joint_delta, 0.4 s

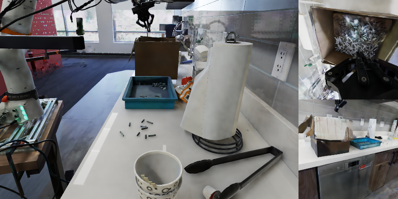R joints 8 23 21 -79 -11 127 -51, 714 322 324, 39 18 -90, -91 20 -35, 5. Camera 383 -968 380, 23 89 -39, 97 -25 0

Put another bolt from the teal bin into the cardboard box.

R501516500520497488503495
